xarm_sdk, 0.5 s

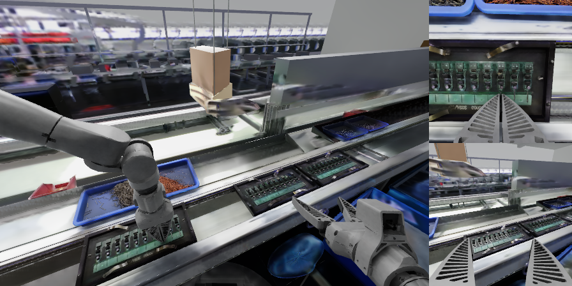R 215 -260 186, 93 0 -36, 0 -100 -1, 119. L 203 211 16, 0 0 -100, 41 -91 0, 1. Base. Camera -116 26 595, 84 2 -54, 1 -100 -1
right.set_servo_cartesian([215.0, -259.9, 185.8, -178.4, -68.9, -1.5])
right.set_gripper_position(844)
left.set_servo_cartesian([202.5, 210.6, 15.8, -179.8, 0.1, 24.3])
left.set_gripper_position(9)
base.move(0.0, 0.0, 0.0)

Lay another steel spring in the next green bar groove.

right.set_servo_cartesian([215.0, -260.0, 185.9, -178.4, -68.9, -1.5])
left.set_servo_cartesian([204.1, 209.4, 16.1, -179.9, 0.0, 24.3])
left.set_gripper_position(79)
base.move(-0.1, 0.0, 0.0)
